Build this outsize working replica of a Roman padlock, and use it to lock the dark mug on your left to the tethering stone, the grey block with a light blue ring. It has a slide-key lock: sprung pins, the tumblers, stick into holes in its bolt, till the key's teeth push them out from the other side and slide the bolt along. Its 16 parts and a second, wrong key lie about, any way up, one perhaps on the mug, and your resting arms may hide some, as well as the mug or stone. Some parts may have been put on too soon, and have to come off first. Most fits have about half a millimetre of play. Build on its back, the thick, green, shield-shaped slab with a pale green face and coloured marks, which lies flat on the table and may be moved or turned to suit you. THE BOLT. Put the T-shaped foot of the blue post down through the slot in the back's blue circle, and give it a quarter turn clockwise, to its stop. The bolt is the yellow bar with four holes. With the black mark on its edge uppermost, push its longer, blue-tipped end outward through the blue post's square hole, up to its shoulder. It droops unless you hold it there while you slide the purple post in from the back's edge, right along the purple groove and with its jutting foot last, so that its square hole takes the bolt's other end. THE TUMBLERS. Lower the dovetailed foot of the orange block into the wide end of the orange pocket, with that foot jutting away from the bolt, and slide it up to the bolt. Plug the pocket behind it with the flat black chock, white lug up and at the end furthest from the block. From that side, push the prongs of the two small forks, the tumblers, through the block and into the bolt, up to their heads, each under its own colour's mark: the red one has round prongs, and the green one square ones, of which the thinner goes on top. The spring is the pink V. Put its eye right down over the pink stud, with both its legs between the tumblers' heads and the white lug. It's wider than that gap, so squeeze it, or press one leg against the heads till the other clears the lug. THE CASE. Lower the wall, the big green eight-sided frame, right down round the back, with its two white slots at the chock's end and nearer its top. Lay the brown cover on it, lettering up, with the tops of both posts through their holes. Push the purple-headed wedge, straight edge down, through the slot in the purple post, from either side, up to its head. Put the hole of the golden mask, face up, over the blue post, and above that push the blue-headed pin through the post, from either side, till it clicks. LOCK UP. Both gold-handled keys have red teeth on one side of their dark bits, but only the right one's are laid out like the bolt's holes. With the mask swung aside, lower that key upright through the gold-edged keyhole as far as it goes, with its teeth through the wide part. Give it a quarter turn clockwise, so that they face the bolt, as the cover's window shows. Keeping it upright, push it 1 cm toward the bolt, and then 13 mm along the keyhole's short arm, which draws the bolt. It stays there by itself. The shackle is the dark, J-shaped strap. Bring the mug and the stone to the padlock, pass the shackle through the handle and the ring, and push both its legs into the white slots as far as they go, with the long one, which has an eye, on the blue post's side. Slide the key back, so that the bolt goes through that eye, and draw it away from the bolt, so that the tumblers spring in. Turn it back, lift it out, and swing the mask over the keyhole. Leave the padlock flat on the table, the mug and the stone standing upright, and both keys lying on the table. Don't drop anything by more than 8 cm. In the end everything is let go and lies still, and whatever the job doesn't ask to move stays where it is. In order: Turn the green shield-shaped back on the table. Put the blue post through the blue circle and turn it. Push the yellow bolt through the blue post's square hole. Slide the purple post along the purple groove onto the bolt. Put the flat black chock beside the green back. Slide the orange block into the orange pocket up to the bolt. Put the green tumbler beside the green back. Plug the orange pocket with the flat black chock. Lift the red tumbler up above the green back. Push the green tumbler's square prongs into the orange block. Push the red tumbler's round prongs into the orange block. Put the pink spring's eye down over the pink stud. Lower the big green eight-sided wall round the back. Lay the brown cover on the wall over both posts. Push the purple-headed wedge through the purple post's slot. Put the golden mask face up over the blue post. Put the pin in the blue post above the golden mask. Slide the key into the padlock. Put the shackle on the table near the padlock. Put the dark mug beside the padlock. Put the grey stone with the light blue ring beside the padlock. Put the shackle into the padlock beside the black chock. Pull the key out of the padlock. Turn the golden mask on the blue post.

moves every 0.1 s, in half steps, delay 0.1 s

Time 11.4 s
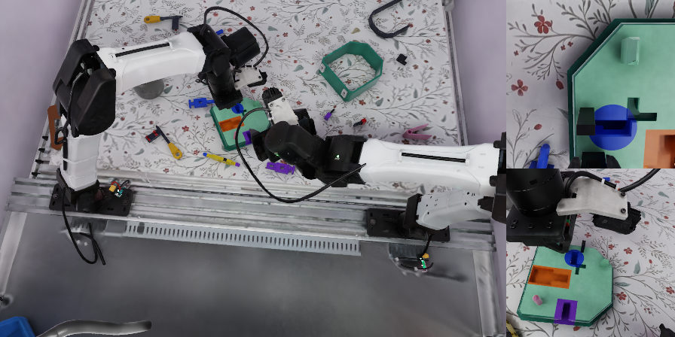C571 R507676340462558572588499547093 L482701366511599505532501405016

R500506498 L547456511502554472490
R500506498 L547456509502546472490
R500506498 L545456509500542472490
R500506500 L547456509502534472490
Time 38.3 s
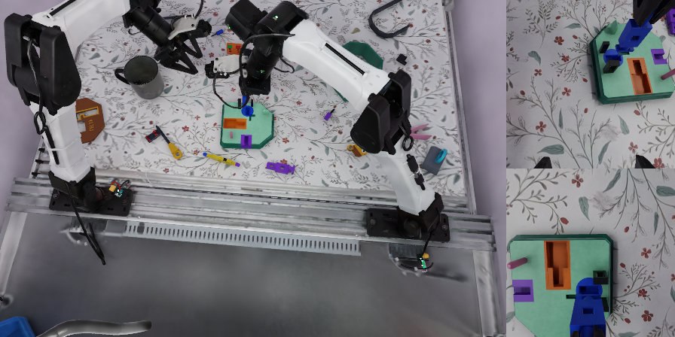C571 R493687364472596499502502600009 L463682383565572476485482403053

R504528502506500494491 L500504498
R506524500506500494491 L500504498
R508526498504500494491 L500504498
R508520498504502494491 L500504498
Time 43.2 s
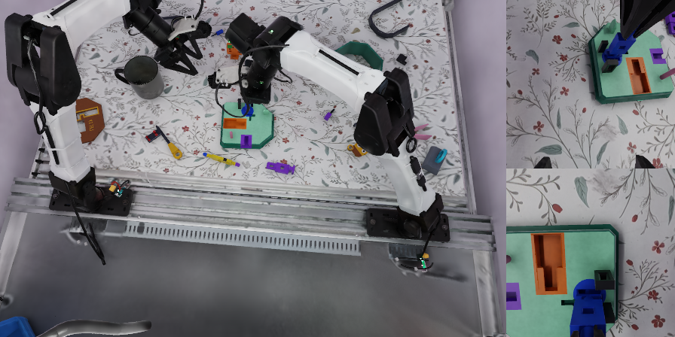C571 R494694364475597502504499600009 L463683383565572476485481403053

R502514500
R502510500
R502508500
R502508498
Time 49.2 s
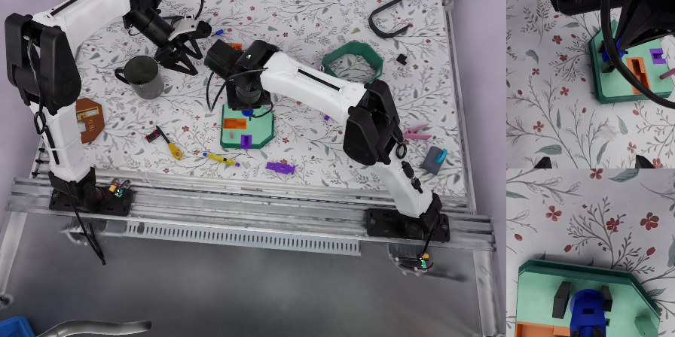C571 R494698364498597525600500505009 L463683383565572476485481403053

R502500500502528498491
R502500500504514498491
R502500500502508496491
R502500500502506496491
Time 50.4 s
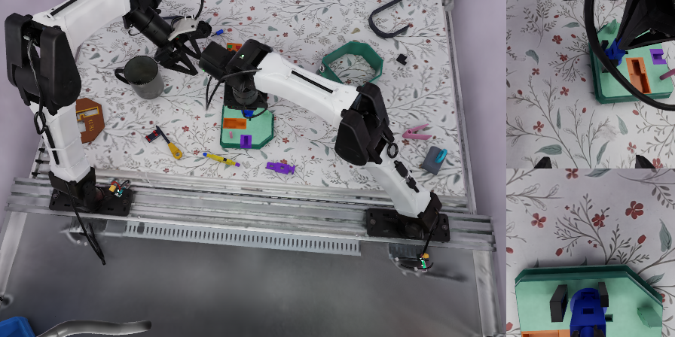C571 R494698364502597525600499494009 L463683383565572476485481403053

R504502506500500500524
R504502504500498500522
R504500504
R504502504500494498500
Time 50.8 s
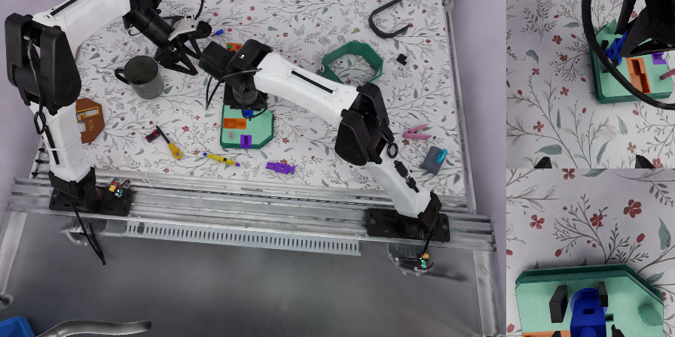C571 R494698364502597525600500491032 L463683383565572476485481403053

R502500504500492498500
R502500502500492500500
R502500502500494500500
hold
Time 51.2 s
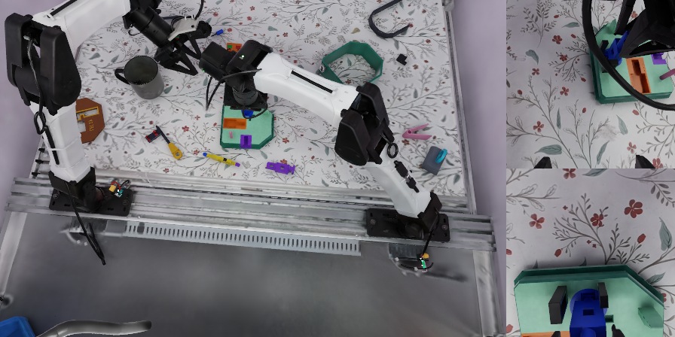C571 R494700364503597525600499493032 L463683383565572476485481403053

R498488504
R496486504
R498486504
R498486504
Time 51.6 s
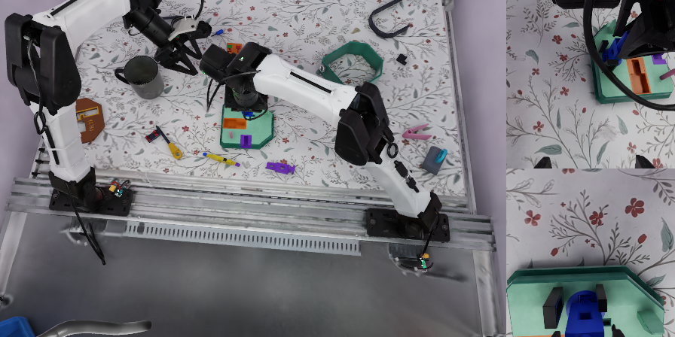C571 R494700364503597525600498494032 L463683383565572476485481403053

R498486502
R498486502
R498486502
R496486502
R496488500
R496488500
R496488500
R496490500
R498494500
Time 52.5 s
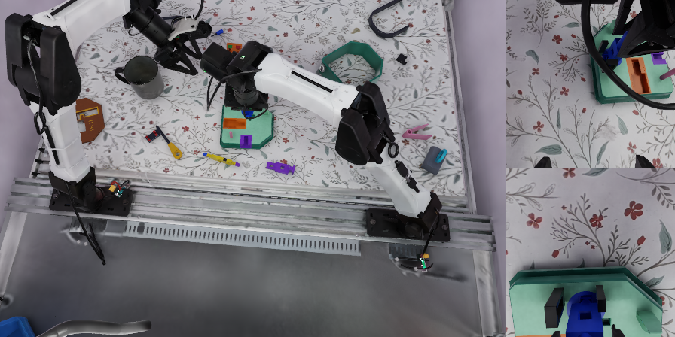C571 R494699364502597526600500494032 L463683383565572476485481403053

hold
R502502496
R502504498
R502504498
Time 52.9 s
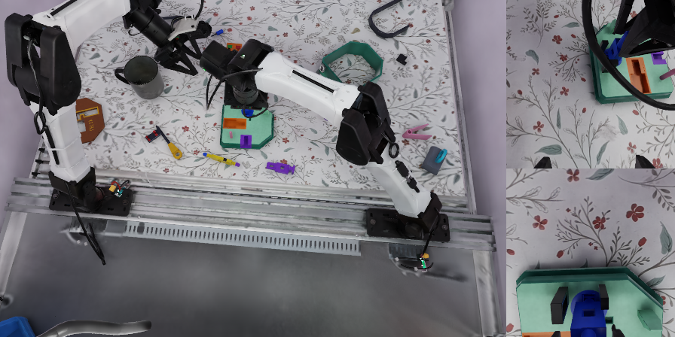C571 R494698364501597526600500494032 L463683383565572476485481403053

R502504498
R502504498
R502504498
hold
R502504498
R502504498
R500490492
R497476488498498498500
R491456479498490498500
R486442469498482500500
R483458455496466496500
R482478441494452492500
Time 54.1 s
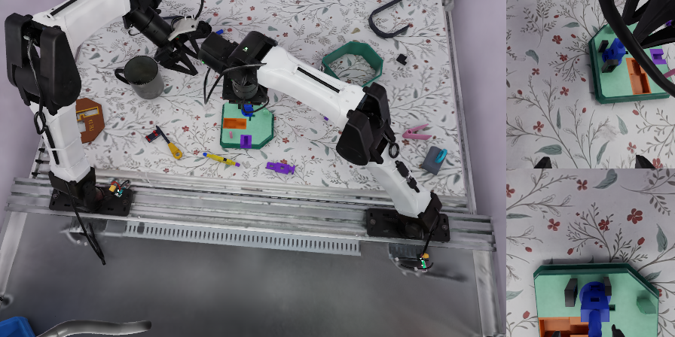C571 R493691364499597526600502496032 L463683383565572476485481403053

R474486435494442492500
R472490434496438494500
R474500437496436494500
R476508439496434494500
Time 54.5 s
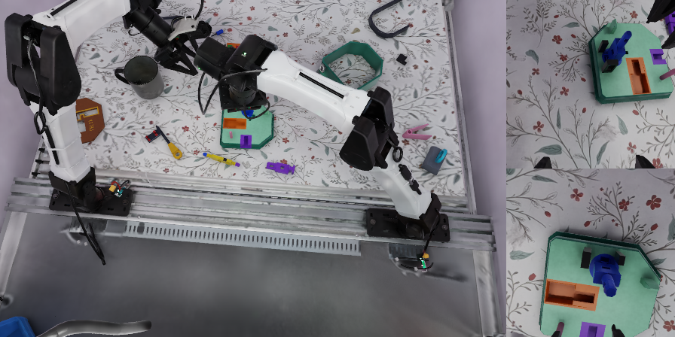C571 R491688355495597523598500520032 L463683383565572476485481403053

R469508444498434498500
R467510446500434500500
R465510444500434502500
R465508444502432504500
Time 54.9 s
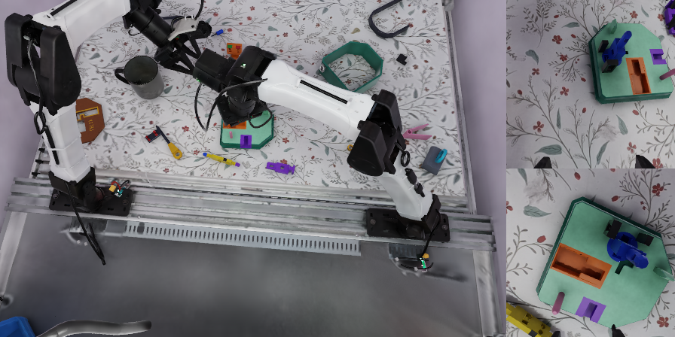C571 R489689348492598519589499545032 L463683383565572476485481403053

R465508444502432504500
R467508444502432504500
R467510444502434506500
R468512442502434506500
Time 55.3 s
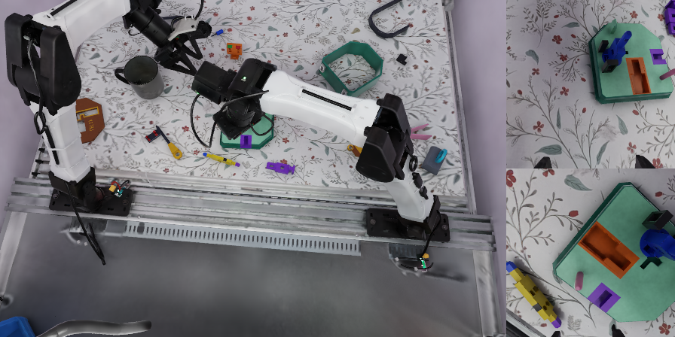C571 R487690341486598516573499568032 L463683383565572476485481403053

R472514442504434506500
R470512442504432508500
R471516444504436508500
R471516450504442508500
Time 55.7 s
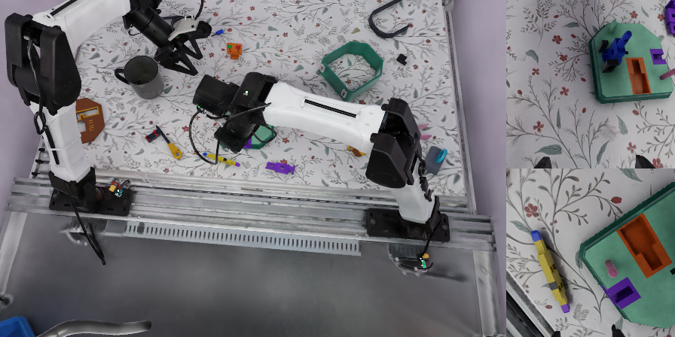C571 R486691334482598512553499585032 L463683383565572476485481403053

R474516461504454508500
R476520471502466506500
R477520479502474506500
R477522483502480506500
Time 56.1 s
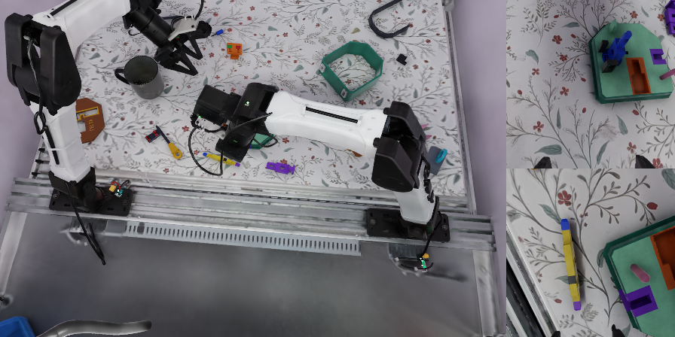C571 R484693331479597510539499592032 L463683383565572476485481403053

R479526483500482504500
R479528481500484504500
R479528481500484504500
R481528481500486502500
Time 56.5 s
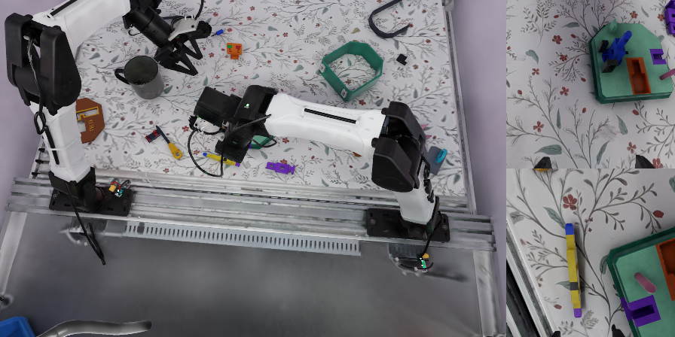C571 R483695331477597510536499593032 L463683383565572476485481403053

R485524483500488500500
R485520483500490500500
R487520485498490500500
R487520485498490500500
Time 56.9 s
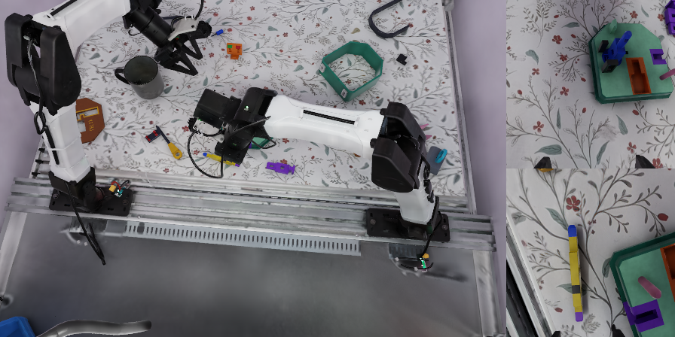C571 R483695330477597510535499594032 L463683383565572476485481403053

R487520485498490500500
R489520487498492500500
R493520488498494498500
R498520494
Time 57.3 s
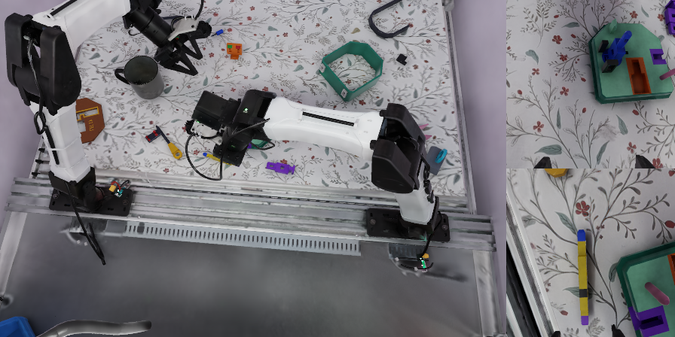C571 R481695329474596509532499595032 L463683383565572476485481403053

R502518500
R502516502
R502510502
hold
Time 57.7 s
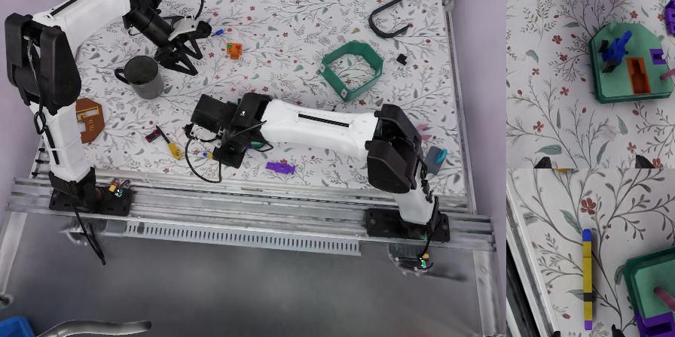C571 R481698328476597508531500595032 L463683383565572476485481403053

hold
R502496502
R502496502
hold
R502496502
R500496502
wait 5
R498510502
R494524502
R490536503
R488548503
R488556505
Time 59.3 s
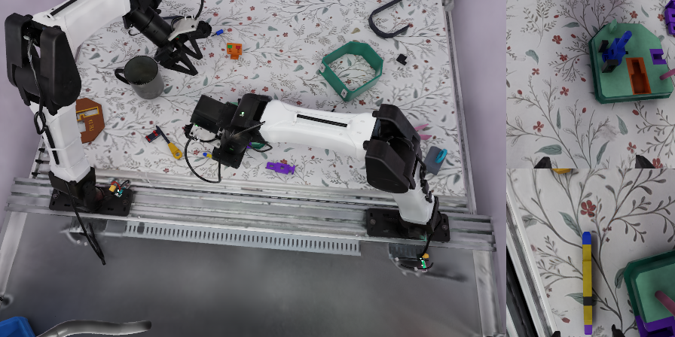C571 R480699329475597509531499595032 L463683383565572476485481403053

R490558505
R492542504
R492536502
R492532502
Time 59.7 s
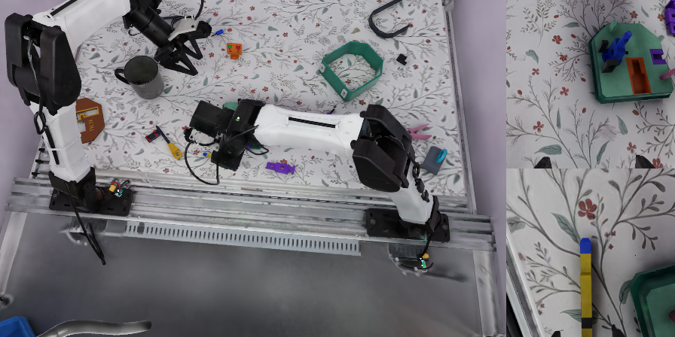C571 R479705329476597508531500595032 L463683383565572476485481403053

R492534502
R494534502
R496534500
R496534500
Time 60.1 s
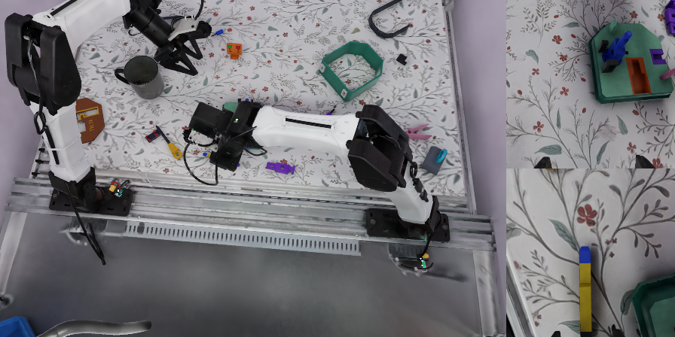C571 R478707330476597508531500595032 L463683383565572476485481403053

R496534500
R496534500
R498530500
R498524500
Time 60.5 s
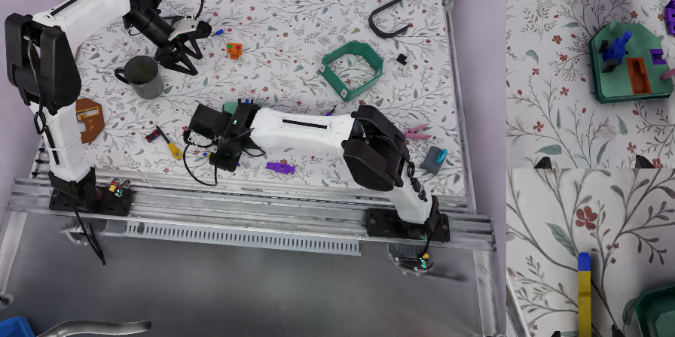C571 R477709330476597508531500595032 L463683383565572476485481403053

R500520498
R500518498
R500518498
R502518498
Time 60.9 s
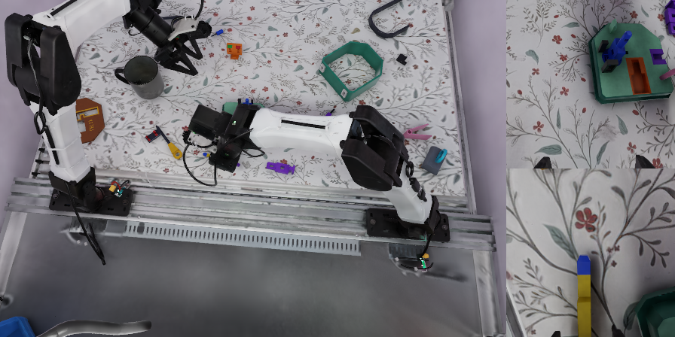C571 R477710330475597509531499595032 L463683383565572476485481403053

R502516498
R502512498
R500506498
hold
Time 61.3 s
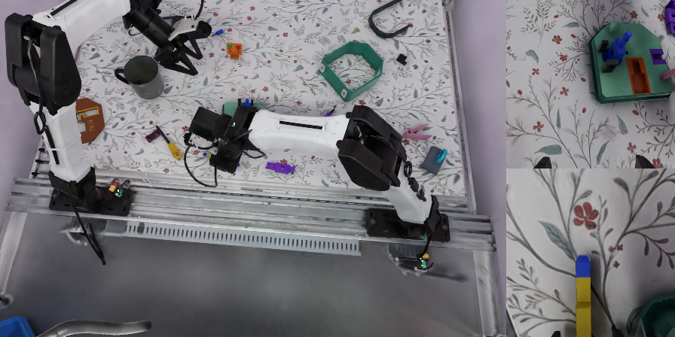C571 R478712330476597508531500595032 L463683383565572476485481403053

hold
hold
hold
R500498500500498500467
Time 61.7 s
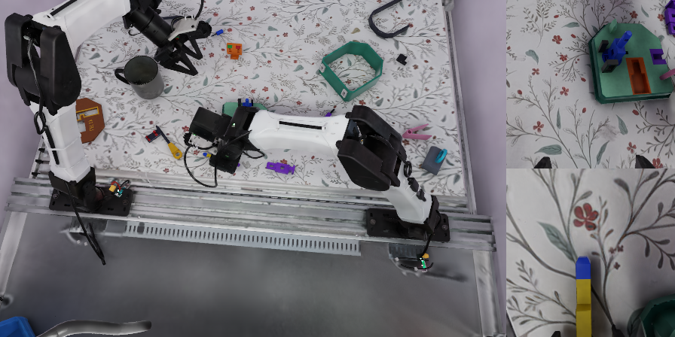C571 R477712330476597508531500595032 L463683383565572476485481403053

R500498500500498500467
R500498502500498500481
R500498502500500500493
R500498502500500500492
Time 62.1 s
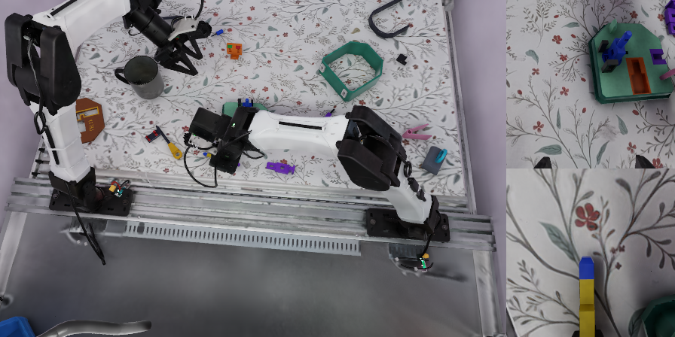C571 R477712330476597508531500595008 L463683383565572476485481403053

R500498500500500500492
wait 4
R500484500
R500472502
R502448508500502500492
R503424516500506502492
R506404536502520502492
R515396549500532502492
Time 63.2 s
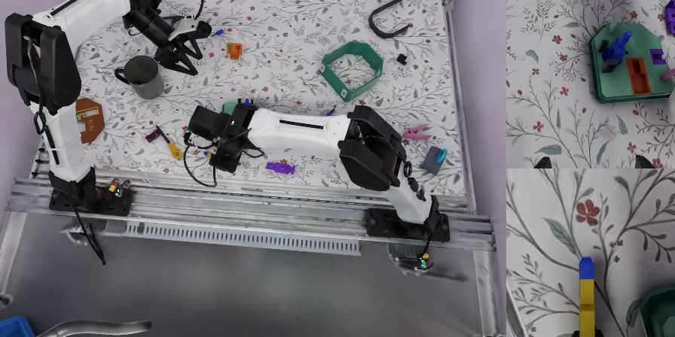C571 R477708330478597507532500595008 L463683383565572476485481403053

R519410547502532502492
R532426560500542500492
R540438564502548498492
R540434572502554500492
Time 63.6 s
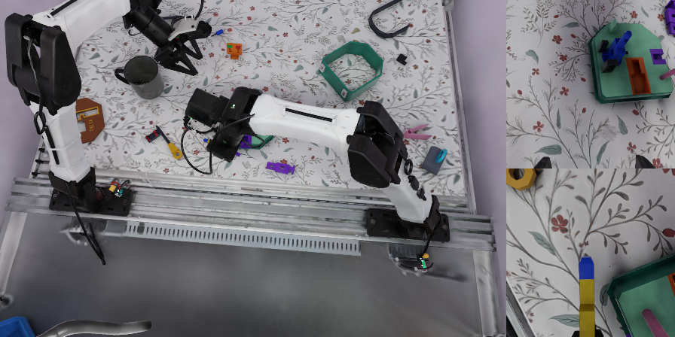C571 R480701335480598509546501589008 L463683383565572476485481403053

R539434580504558502492
R545442581504560500492
R549448577504560500492
R551454575504560498492 L487488483504498502484
